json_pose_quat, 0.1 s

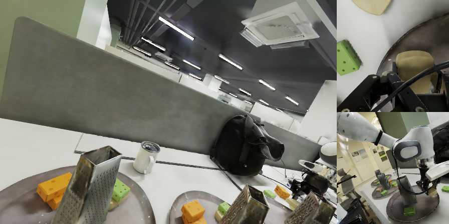R 511 -403 67, 3 18 -98, -94 34 3, 50. Camera 312 513 346, 88 -45 -16, -37 -86 36
{"arm": {"position": [0.511, -0.403, 0.067], "rotation": [0.066, -0.569, 0.817, 0.067], "gripper": 0.050}}

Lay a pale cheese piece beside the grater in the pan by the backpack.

{"arm": {"position": [0.507, -0.377, 0.054], "rotation": [0.059, -0.651, 0.755, 0.050], "gripper": 0.009}}
